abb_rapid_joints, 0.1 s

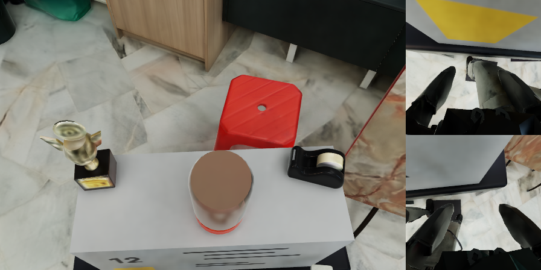R joints -12 -12 -9 77 -2 -3 8, 216 -254 145, 46 -8 -88, -2 -100 8, 76. L joints -9 6 12 81 -2 -7 -9, 180 174 110, 44 -6 -90, 13 -98 12, 76. Camera 99 -8 1071, 50 5 -86, 7 -100 -1
T_ROB_R: MoveAbsJ [-12.2,-11.9,-9.3,77.4,-2.0,-2.8,8.2], vmax, fine, tool0;
T_ROB_R: g_MoveTo 76.0;
T_ROB_L: MoveAbsJ [-9.1,6.0,11.6,81.2,-1.5,-6.6,-9.4], vmax, fine, tool0;
T_ROB_L: g_MoveTo 76.0;

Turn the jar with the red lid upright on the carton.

T_ROB_R: MoveAbsJ [-3.9,-12.1,-7.5,57.3,-1.6,8.3,10.6], vmax, fine, tool0;
T_ROB_R: g_MoveTo 56.2;
T_ROB_L: MoveAbsJ [1.3,5.3,8.2,56.2,-1.7,7.8,-10.0], vmax, fine, tool0;
T_ROB_L: g_MoveTo 56.1;
